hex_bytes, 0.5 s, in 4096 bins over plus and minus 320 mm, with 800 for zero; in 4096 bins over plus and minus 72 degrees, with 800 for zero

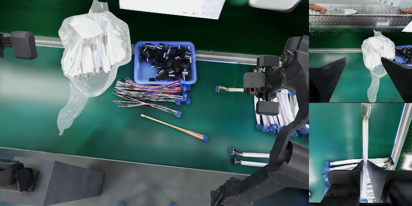R 352 669 304, 1 98 20, 10 -20 98, 6. L -369 467 365, 10 67 74, 99 -1 -12, 86. Camera 738, 0 93 36, 100 0 0

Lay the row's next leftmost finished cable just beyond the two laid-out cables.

6C85567DD8F6895815FA8800800800800800800000
